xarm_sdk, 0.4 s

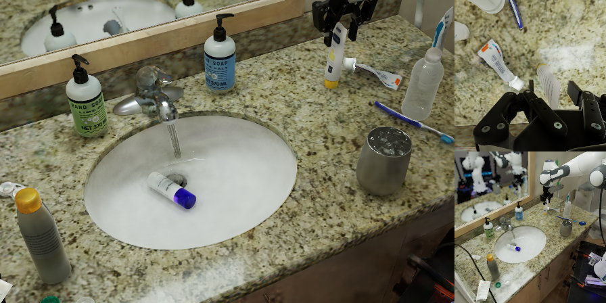R 555 -365 126, -2 0 -100, 45 89 -1, 56. Camera 82 532 771, 47 -53 -71, -75 -66 0
arm.set_servo_cartesian([554.6, -364.8, 126.4, -179.6, -1.3, 153.1])
arm.set_gripper_position(542)

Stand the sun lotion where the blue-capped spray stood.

arm.set_servo_cartesian([559.0, -365.7, 117.0, -180.1, -0.4, 153.1])
arm.set_gripper_position(33)
